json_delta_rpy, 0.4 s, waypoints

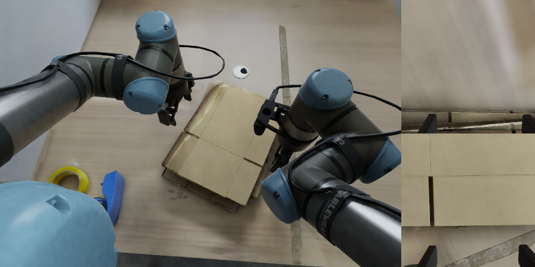R 414 -119 79, 1 4 -100, 95 -31 0, 88. L 510 168 77, -1 -5 -100, 95 -32 0, 88. Camera 130 27 765, 42 10 -90, 15 -99 -4

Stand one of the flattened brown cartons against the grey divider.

{"right": {"position": {"x": 3.2, "y": 11.5, "z": -23.4}, "rotation": {"roll": 0.0, "pitch": 0.1, "yaw": 0.1}}, "left": {"position": {"x": -4.3, "y": -10.8, "z": -23.9}, "rotation": {"roll": 0.0, "pitch": 0.1, "yaw": 0.0}}}
